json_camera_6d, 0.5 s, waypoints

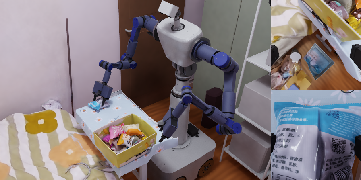R -278 95 2112, -32 93 17, -76 -36 53, 81. L 144 252 1583, -42 73 55, 10 -56 82, 82. Camera 1315, 0 -83 -56
{"right": {"position": [-0.278, 0.095, 2.112], "rotation": [-0.559, -0.042, -0.828, -0.764, -0.362, 0.533], "gripper": 0.081}, "left": {"position": [0.144, 0.252, 1.583], "rotation": [-0.903, -0.400, -0.159, 0.103, -0.559, 0.823], "gripper": 0.082}}

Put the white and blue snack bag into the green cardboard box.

{"right": {"position": [-0.277, 0.097, 2.115], "rotation": [-0.554, -0.035, -0.832, -0.769, -0.361, 0.528], "gripper": 0.058}, "left": {"position": [0.142, 0.251, 1.584], "rotation": [-0.903, -0.400, -0.158, 0.104, -0.559, 0.823], "gripper": 0.082}}
